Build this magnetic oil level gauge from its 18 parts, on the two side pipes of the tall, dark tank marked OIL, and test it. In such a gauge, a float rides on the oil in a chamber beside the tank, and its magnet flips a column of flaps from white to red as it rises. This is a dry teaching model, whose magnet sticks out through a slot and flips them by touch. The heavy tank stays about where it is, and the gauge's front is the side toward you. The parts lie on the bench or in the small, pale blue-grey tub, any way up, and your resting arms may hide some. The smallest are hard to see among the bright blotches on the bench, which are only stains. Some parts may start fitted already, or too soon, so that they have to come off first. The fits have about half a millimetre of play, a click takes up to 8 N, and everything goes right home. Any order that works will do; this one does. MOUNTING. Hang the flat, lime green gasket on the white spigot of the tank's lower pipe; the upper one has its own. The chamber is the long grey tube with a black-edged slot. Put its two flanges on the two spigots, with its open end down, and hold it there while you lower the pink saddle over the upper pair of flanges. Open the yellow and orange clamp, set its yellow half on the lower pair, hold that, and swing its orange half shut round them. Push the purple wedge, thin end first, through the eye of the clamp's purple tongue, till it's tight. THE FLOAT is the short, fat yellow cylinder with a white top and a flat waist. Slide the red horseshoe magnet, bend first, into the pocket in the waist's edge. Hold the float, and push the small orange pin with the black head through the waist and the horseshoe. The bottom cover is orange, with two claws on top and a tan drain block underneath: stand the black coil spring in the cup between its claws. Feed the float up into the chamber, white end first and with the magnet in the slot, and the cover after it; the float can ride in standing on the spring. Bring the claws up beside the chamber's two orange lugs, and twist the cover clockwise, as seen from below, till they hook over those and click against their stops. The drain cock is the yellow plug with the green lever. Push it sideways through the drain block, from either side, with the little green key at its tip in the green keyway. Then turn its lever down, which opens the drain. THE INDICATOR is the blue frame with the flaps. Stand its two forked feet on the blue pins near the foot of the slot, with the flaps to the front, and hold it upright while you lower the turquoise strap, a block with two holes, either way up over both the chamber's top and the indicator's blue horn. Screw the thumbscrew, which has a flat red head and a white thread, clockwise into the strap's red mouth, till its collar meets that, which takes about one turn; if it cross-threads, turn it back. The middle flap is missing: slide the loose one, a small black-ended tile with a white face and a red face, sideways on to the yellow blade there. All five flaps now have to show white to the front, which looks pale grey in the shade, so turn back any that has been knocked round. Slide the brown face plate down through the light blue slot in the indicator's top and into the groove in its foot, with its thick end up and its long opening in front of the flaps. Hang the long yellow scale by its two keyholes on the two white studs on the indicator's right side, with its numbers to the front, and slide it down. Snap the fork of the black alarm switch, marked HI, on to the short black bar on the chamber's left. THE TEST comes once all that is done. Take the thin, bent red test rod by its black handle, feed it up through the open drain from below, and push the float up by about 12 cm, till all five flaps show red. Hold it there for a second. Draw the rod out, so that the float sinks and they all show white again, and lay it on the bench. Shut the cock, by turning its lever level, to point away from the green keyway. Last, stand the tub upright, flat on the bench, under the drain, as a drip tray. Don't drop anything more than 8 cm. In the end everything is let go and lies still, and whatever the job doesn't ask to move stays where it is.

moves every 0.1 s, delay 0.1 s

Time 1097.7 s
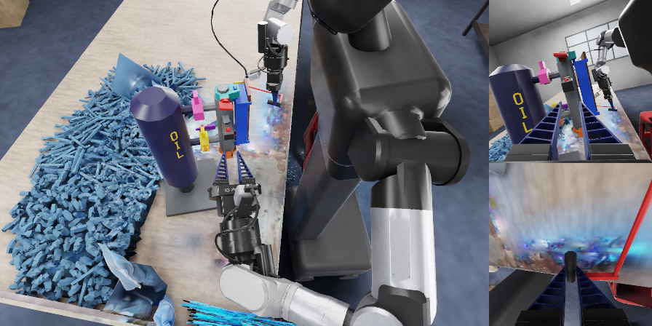C558 R529708451497596471515529595018e548580492 L489637344490472595593531518033e553629255

R501491466491488510490 L488518500495498518500
R501492464491488510490 L487519502495498517500
R500494463492489511490 L486519504495498517500
R501496473494493507490 L490513503497499511500
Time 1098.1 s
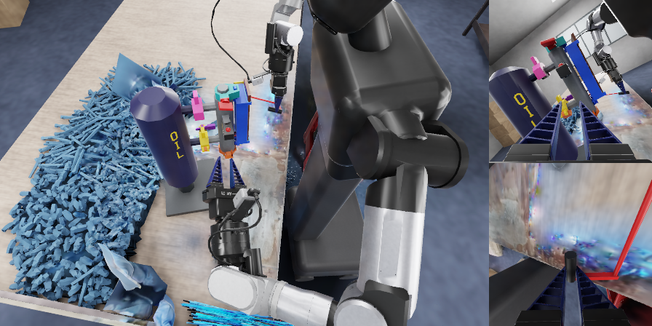C558 R528705438488590459492541591018e549580492 L485645345495478597582555517033e549634259

R501496472494494506490 L490513504497499510500
R498497468493492509490 L489518505496499514500
R499497470493493508490 L490514505497499512500
R499498472494494508490 L489514505497499511500e486503508
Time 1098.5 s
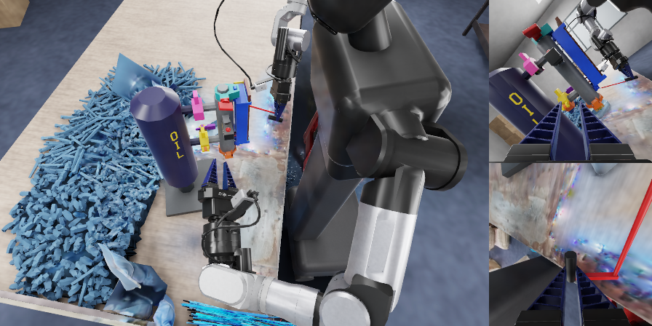C558 R528703427484585450480546586018e550584493 L481650347497481598573567515033e544637263

R497498466493493510490 L488518506496499514500e484503510
R498499471494494508490 L489515505497499511500
R497500472495494509490 L490515506497499511500
R496500467494493512490 L488517507496499514500
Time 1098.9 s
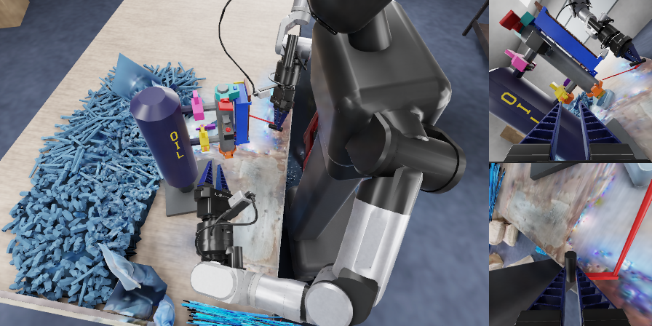C558 R527703414478577441463550579018e555595494 L477657350499486599558580511033e539639267

R497499471494495509490 L490514506497499511500
R496501473495495509490 L490513506496499511500
R495503469494493512490 L489516507495499514500
R496502474495495509490 L490512506497499511500
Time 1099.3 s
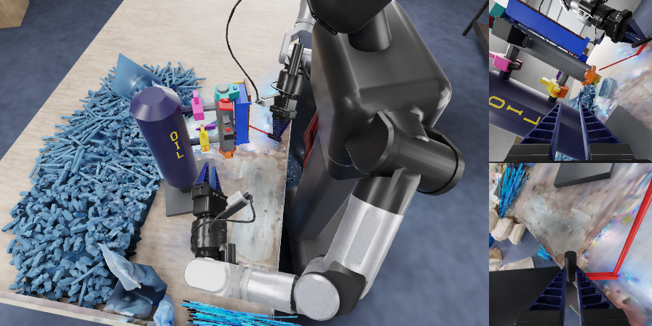C558 R526703403473569433450550571018e559605494 L474663352500492600545589507033e535641271

R496503475495495509490 L491511505497499511500
R494503469494493513490 L491513506496499515500
R496502477496495509490 L493509505497499511500
R495504477496495509490 L493507504497498511500e494497501
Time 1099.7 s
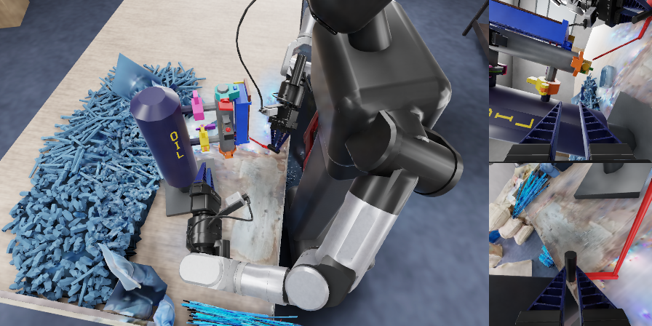C558 R524703391469559425437546562018e563617491 L471668354500497600528596503033e532642275

R493505470494492514490 L492509504496498516500e494496501
R492505466493492516490 L495508504494499518500
R491507470494492516490 L496506503494499518500
R491508473494492516490 L498501501497500511500
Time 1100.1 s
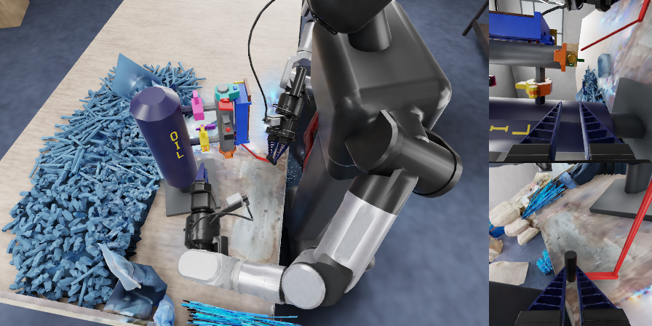C558 R521705379467546417422537551018e563629486 L468671356498504600505600496033e531642275

R490509475495492516490
R490509478495492516490
R489508482495493516490
R493507491497496509490
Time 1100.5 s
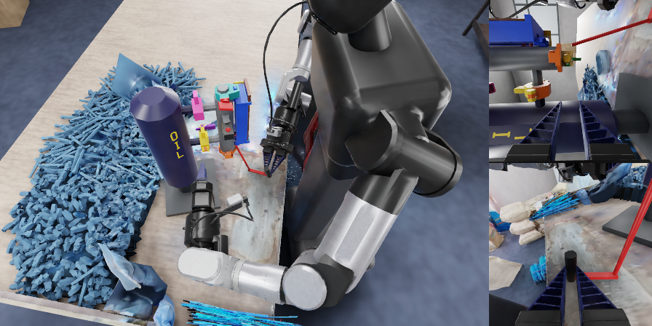C558 R518707369469530410410520538018e561639479 L468671356498505600500600495033e531641275

R493506493498496509490e486509492
R492505492497494512490e484510491
R492506492497495510490
R493506496499497506490
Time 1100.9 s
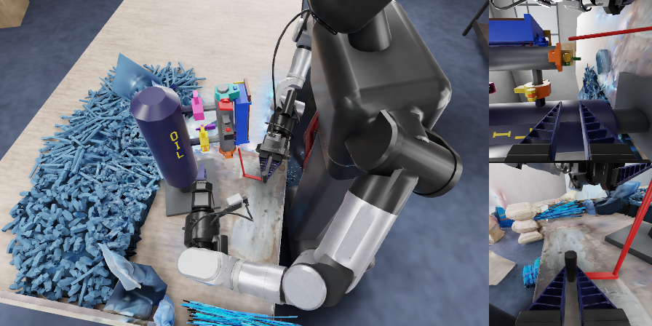C558 R515709365471521407405508531018e557644475 L468671356498506600499600494033e531641275

R493505498499498504490
R494503498499499503490
R495504498500499503490
R495503498500499503490
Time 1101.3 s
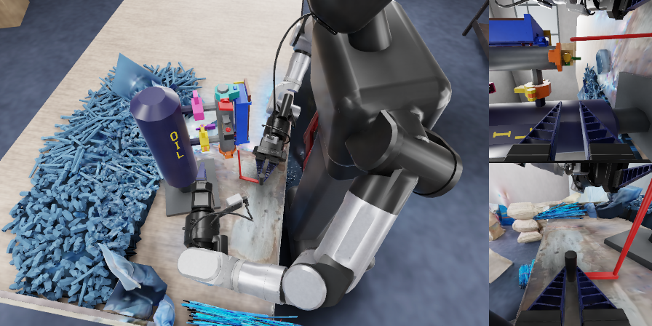C558 R512711364473518406404502528018e554647472 L468671356498506600499600494033e531641274

R494503498499499502490
R496502498499499502490 Le498496497
R498501498 Le498496497
hold
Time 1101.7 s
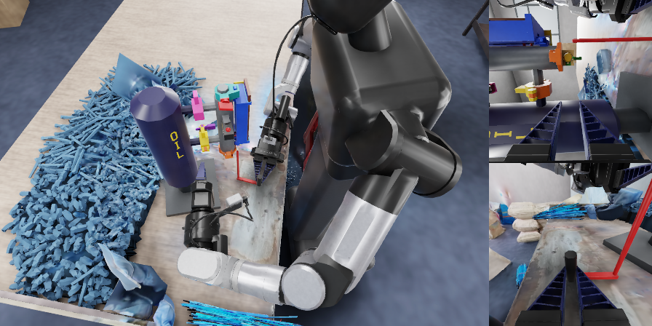C558 R511712364473517405404500527018e553648471 L468671356498505600499600495033e530641274

hold
hold
hold
hold
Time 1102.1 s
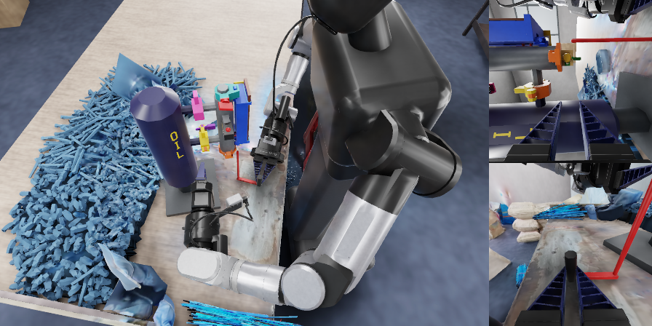C558 R511712364473517405404500527018e553648471 L468671356498506600499600494033e530641274

hold
hold
R497502501 L502501499504493500500
R494504501 L505502497507487501500
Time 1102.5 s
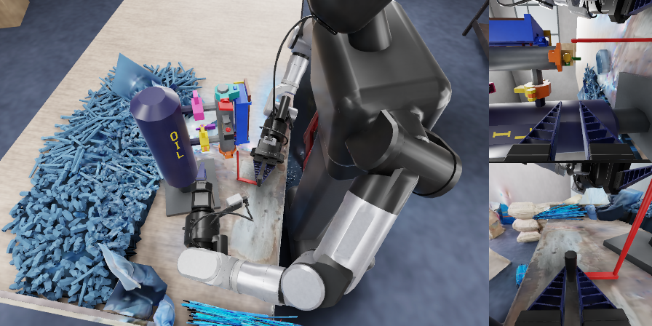C558 R510712364473517405404499527018e553648470 L467671356493503600499600497033e534642273

R493503500 L516505495508485500500
R493502499 L519503493508485501500
R492501499 L525506491508485500500
R492500499 L526506490508485500500
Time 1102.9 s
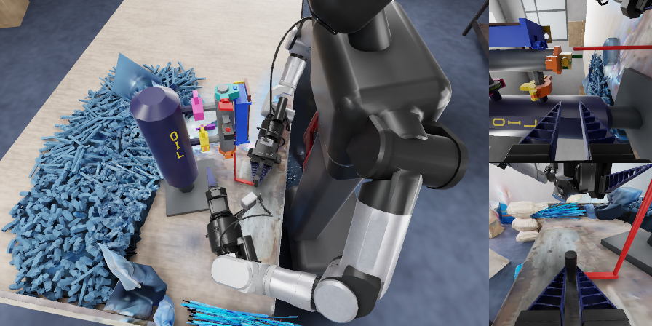C558 R507714364473517405404499527018e551649469 L474673353471492596497600507033e552648271

R493500499 L525506491508486500500
R494500499 L520504492507488501500
R495499499 L516504493505490500500
R496499499 L513503494505491500500
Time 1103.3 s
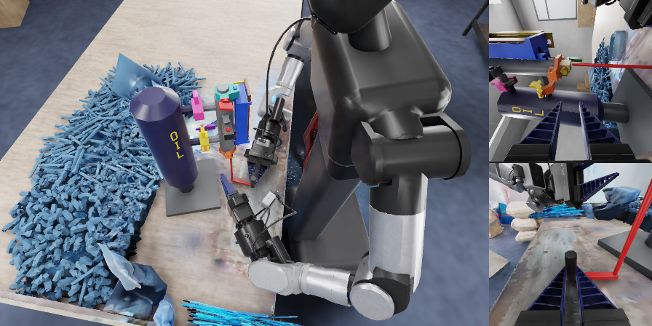C558 R505714363473517405404499527018e549649469 L483676349455484588495599515033e569652274

R496500499 L510502495504492501500
R496500499 L509501497504494500500
R497499499 L507500497503495500500
R498499499 L506500498502495501500e517506515
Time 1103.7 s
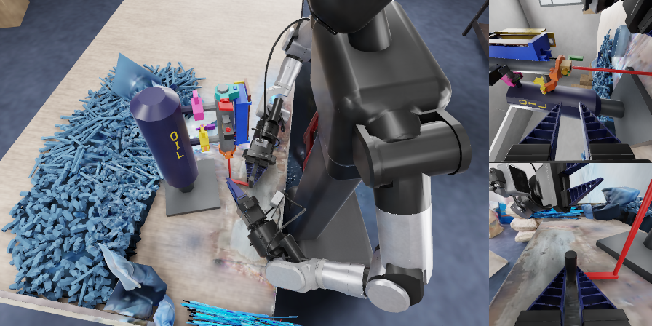C558 R503714363474517405404499527018e548649468 L486677348447480582493598519033e577654279

L504499498502497501500e514506515
L503499497504494500500
L503501496505491500500
L506502497505490500500
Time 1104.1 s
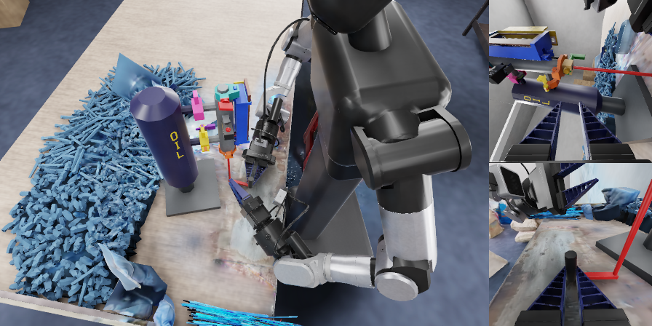C558 R503713363474517405404499527018e548649468 L488677347442476578490597522033e582656284

L503501497503494500500
Le508503513
Le504503509
hold
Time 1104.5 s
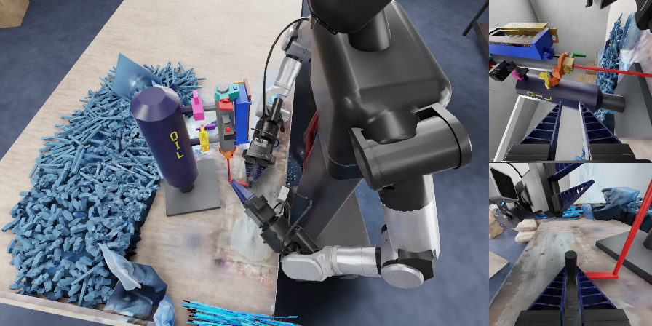C558 R503713363473517405404500527018e548649468 L489678347437473573488596525033e587657289

hold
hold
hold
hold
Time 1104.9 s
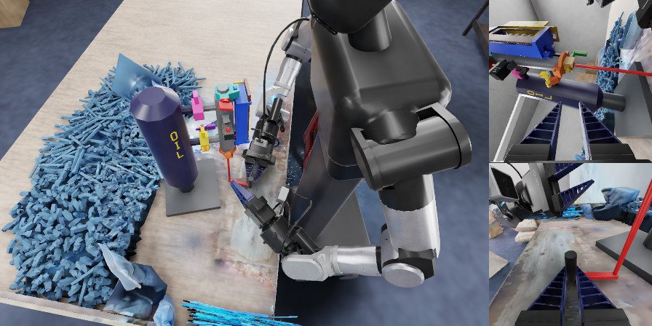C558 R503713363473517405404500527018e548649468 L489678346436473572488596525033e587657290

hold
hold
R500498500
R500496500
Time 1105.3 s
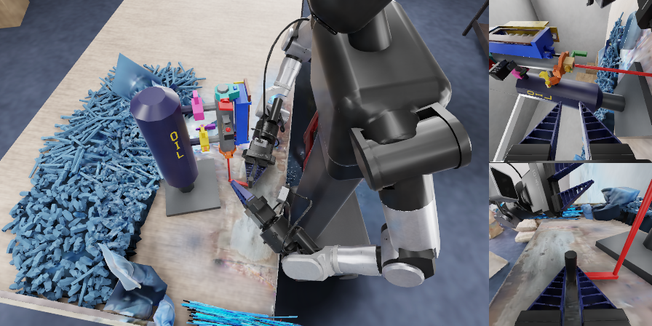C558 R503713363473517405404500527018e548649468 L489678346436473572488596525033e587657290

R500494501
R500496501
R499495501
R499494501
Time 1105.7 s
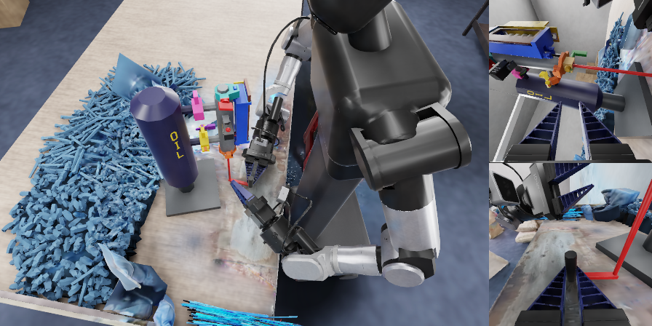C558 R503712363474517405404500527018e548648469 L489678346436473572488596525033e587657290

R499493501
R499495500
R499495501
R500494501
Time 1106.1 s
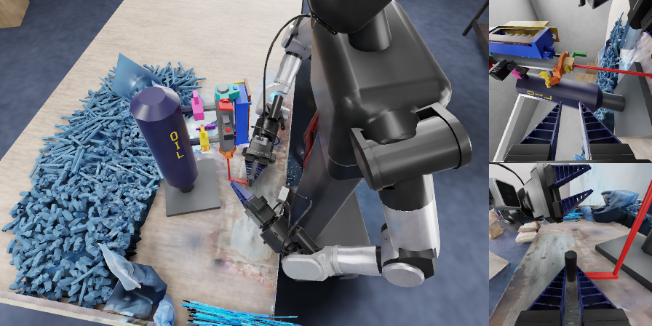C558 R503710363474517405404500527018e548647470 L489678346436473572488596525033e587657290

R500493501
R499496501
R499496501
R499495501
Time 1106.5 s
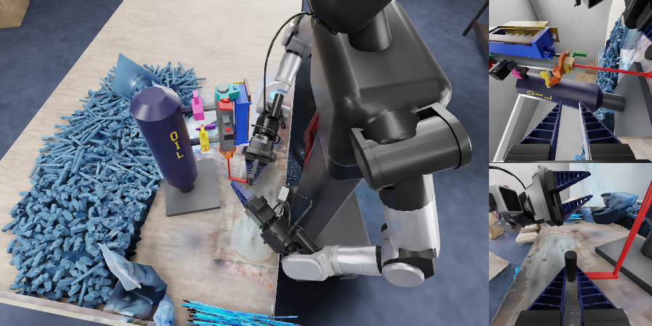C558 R503708363474517405404500527018e548646471 L489678346436473572488596525033e587657290

R499493501
R499495501
R499495501
R499495501
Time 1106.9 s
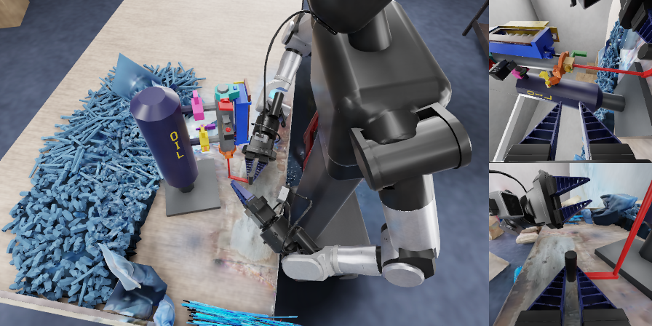C558 R503706363474517405404500527018e548645472 L489678346436473572488596525033e587657290

R499494501
R500495501
R499498501
R499499501
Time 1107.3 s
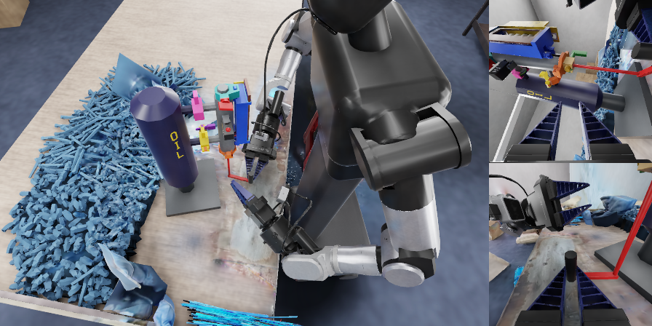C558 R503704363474517405404500527018e547644474 L489678346436473572488596525033e588656290

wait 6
R500489501500498500490 L502491501500497498500
R501479502500496500490 L505481501499495496500
R501473502500496500490 L508473501499494496500
R502472501500496500490 L508470501498494495500
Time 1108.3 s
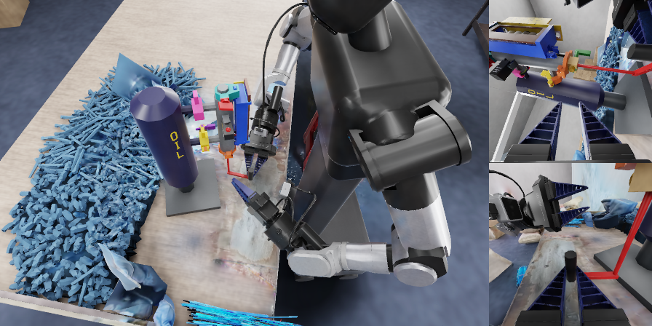C558 R503699364476518404403500524018e545640476 L490673346432477569491597524033e594654290

R501470500499496501490 L508469501498493495500
R501471500499495501490 L509468502499493495500e532480507
R501472501499495500490 L508471502499494495500e528481508
R501472501500496500490 L506472500499494496500
